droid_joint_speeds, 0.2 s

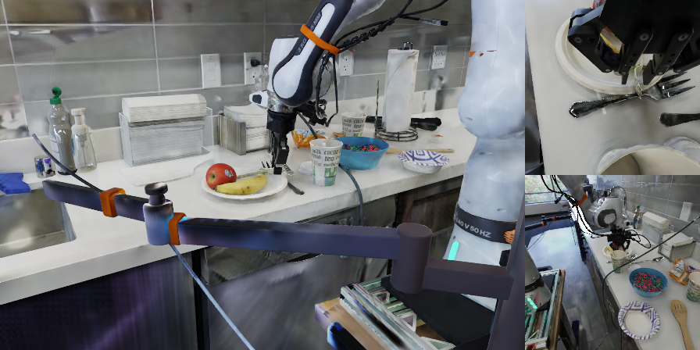R joints 20 11 0 -137 -7 158 -49, 506 183 44, 15 1 -99, 95 -27 14, 31. Camera -457 657 415, 86 -38 -34, -41 -91 0

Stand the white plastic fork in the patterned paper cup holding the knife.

[-0.01, 0.00, 0.01, -0.01, -0.01, 0.01, 0.00, 0.65]
